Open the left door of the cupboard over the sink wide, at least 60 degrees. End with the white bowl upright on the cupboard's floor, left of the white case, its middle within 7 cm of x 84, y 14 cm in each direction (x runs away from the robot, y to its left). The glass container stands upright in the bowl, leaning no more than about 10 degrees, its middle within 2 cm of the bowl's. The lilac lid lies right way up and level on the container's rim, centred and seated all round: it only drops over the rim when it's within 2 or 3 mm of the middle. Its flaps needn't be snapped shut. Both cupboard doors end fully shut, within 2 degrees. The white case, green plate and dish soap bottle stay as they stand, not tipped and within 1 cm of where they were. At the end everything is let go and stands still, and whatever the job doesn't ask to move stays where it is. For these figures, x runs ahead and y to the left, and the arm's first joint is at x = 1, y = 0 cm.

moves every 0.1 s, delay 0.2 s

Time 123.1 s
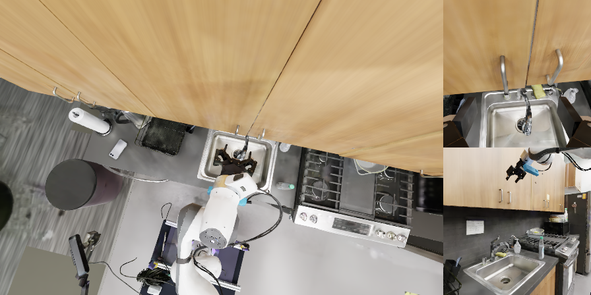C579 R519672281523561576596500471089e481678123

hold
hold
hold
hold
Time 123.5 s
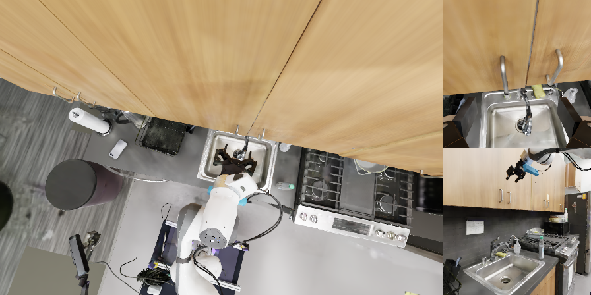C579 R519672281523561576596500471089e481678123

hold
hold
hold
hold
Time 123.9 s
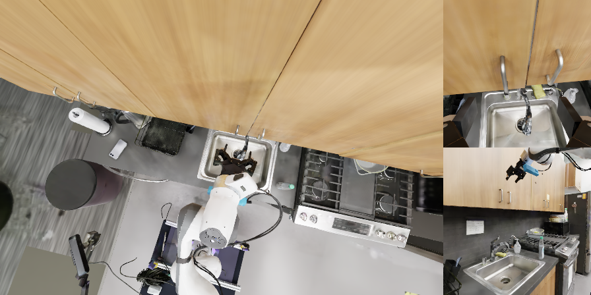C579 R519672281523561576596500471089e481678123

hold
hold
hold
hold
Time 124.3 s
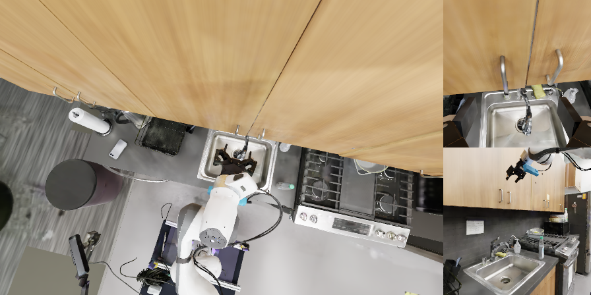C579 R519672281523561576596500471089e481678123

done
